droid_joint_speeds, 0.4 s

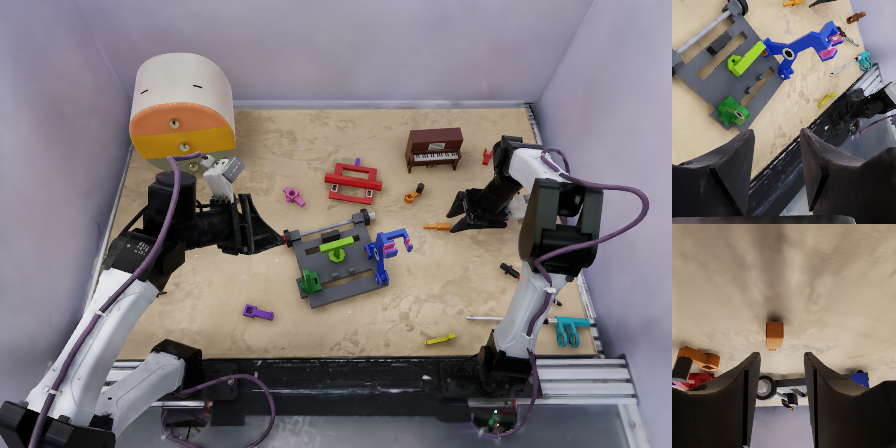R joints -8 115 81 -59 -13 79, 356 -281 43, -4 24 -97, -100 -5 3, 36. L joints -17 53 54 -37 34 -23, 211 127 252, 47 -73 -50, -40 -67 62, 38. Camera -162 13 966, 49 -1 -87, -1 -100 0

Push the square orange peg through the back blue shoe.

[0.01, 0.00, 0.00, 0.00, 0.02, 0.03, 0.60, 0.00, 0.00, 0.00, 0.00, 0.00, 0.00, 0.57]
